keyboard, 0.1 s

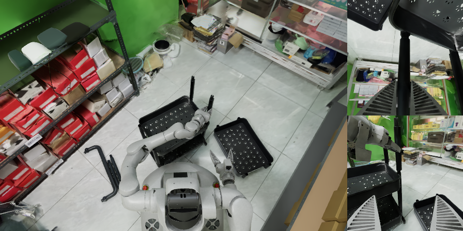R 274 1257 484, -1 38 93, 100 0 1, 119. L 221 1213 789, 46 46 76, -86 0 52, 25. Camera 1786, -2 85 52, 100 3 0

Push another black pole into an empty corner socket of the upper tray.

L> f2 x25
